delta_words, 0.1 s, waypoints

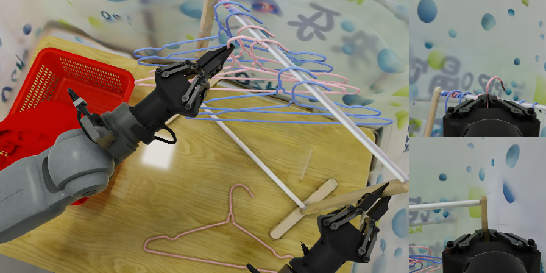R 284 576 67, 68 -17 71, 73 5 -68, 10. L 37 510 272, 77 -19 61, 59 -14 -80, 4. Camera 967, 0 97 26, 100 0 0

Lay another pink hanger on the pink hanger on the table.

R right 0 tipaway 0 close 10 L left 1 up 1 near 1 tipaway 0 close 4
